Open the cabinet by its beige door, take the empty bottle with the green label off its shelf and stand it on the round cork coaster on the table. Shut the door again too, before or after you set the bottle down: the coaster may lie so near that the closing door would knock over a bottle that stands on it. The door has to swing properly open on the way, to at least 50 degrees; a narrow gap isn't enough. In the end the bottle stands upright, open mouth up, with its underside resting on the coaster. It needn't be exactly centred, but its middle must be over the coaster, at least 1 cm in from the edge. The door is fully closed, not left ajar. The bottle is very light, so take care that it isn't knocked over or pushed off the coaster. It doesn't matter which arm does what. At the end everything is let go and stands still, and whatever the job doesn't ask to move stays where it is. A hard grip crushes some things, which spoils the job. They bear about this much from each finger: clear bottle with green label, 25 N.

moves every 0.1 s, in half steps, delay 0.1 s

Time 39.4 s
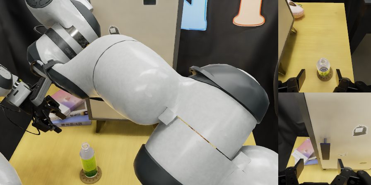C541 R454626458503572569600501495072e526582318 L434696425564577497495500400065e381570335

R514516497497506497500
R512514497497506497500
R508512498
R504510499
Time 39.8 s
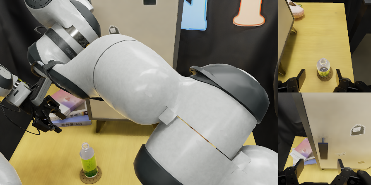C541 R455627458505573569600499494072e526582318 L434696425564577497495500400065e381570335

R500508500
R500506500
R500504502
R501502504
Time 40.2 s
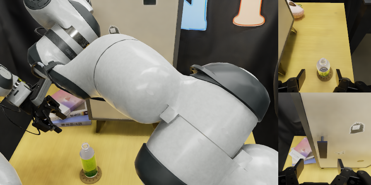C541 R455628457506573568600499493072e526581318 L434696425564577497495500400065e381570335

hold
hold
hold
hold
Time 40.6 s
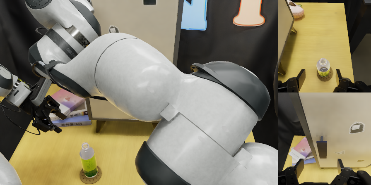C541 R456628458506574568600499492072e526581318 L434696425564577497495500400065e381570335

hold
hold
hold
hold
